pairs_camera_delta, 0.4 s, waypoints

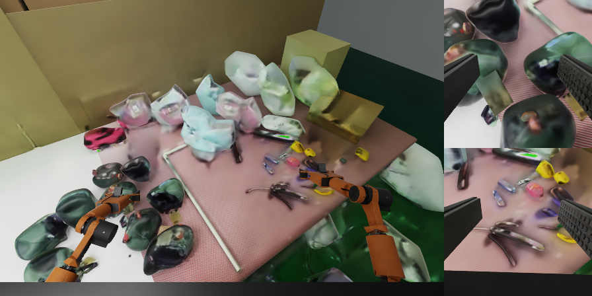R 387 102 938, -2 -10 100, 100 -1 2, 73. L -407 196 933, -3 -7 100, 100 2 3, 73. Base. Head 0 47. Camera 1047, 0 -69 -73

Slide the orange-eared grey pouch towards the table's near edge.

R: rotation rx=+0.0 ry=+0.1 rz=-0.1 | L: position x=+0 y=+0 z=+0 rotation rx=+0.0 ry=+0.0 rz=+0.0 | base forward=+20 left=-2 turn_left=-1.2
